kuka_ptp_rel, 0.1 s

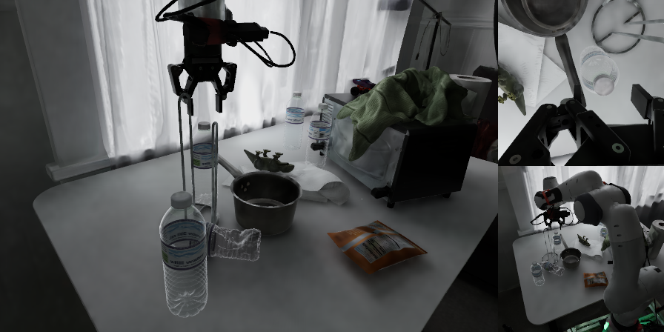R joints 10 32 2 -87 -3 119 26, 683 143 225, -2 -1 -100, 20 98 -1, 61. Camera 120 491 412, 69 -58 -43, -63 -77 4

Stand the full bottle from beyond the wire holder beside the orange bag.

PTP_REL {A1 0.06, A2 0.54, A3 -0.07, A4 -0.25, A5 0.00, A6 0.80, A7 0.02}
GRIP(60.5)
